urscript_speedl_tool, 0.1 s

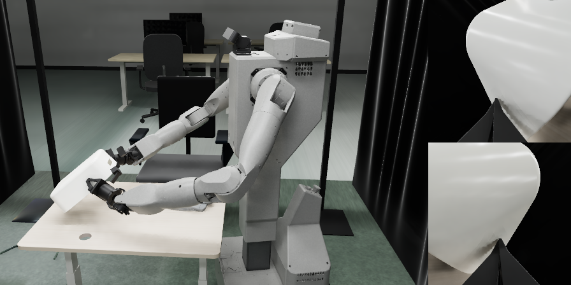R -537 738 1731, -60 -15 -79, -49 -71 51, 0. L -509 721 1516, -79 -18 58, 30 72 63, 0. Base. Camera 930, 0 34 94, 100 0 0

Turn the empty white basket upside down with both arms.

speedl(in_tool([-0.010, -0.112, -0.100, 0.03, -0.03, 0.07]), a=5) # right
rq_move(255) # right
speedl(in_tool([-0.009, 0.101, -0.091, 0.03, -0.07, -0.05]), a=5) # left
rq_move(255) # left
set_base([0.000, 0.000, 0.00])
